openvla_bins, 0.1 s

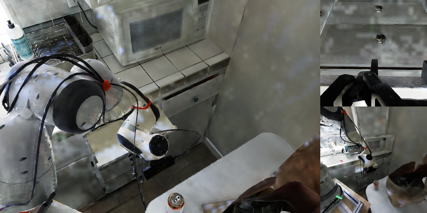R -90 207 1112, -26 24 93, -86 39 -34, 56. Camera 880, 0 -63 -78

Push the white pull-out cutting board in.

122 121 134 128 128 128 159
